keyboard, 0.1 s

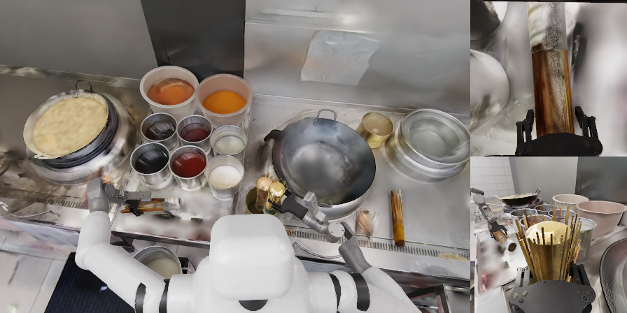R 166 1042 489, -79 4 61, 61 0 79, 54. L -427 1261 540, 34 93 17, 3 17 -98, 71. Camera 1293, 1 84 54, 100 -1 0

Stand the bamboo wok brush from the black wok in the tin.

R> d1 f13 w1 x41
